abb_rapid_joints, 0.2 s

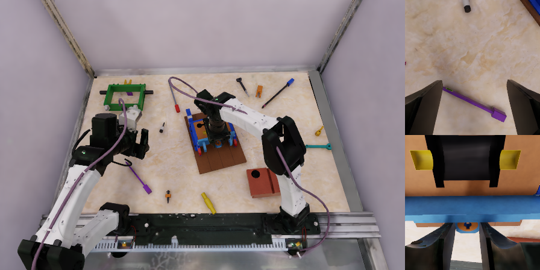R joints 40 117 97 -63 6 25, 301 -53 73, 15 2 -99, 25 -97 1, 28. L joints -10 52 48 -40 10 9, 252 238 176, 67 -28 -68, -38 -92 0, 80. Camera -159 -17 945, 49 3 -87, 0 -100 -3
T_ROB_R: MoveAbsJ [40.3,117.0,96.9,-62.7,5.7,24.6], vmax, fine, tool0;
T_ROB_R: g_MoveTo 28.0;
T_ROB_L: MoveAbsJ [-9.7,51.7,48.2,-40.2,9.5,9.0], vmax, fine, tool0;
T_ROB_L: g_MoveTo 79.5;

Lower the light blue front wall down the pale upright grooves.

T_ROB_R: MoveAbsJ [40.0,117.6,95.5,-60.7,5.4,24.4], vmax, fine, tool0;
T_ROB_R: g_MoveTo 0.0;
T_ROB_L: g_MoveTo 80.3;
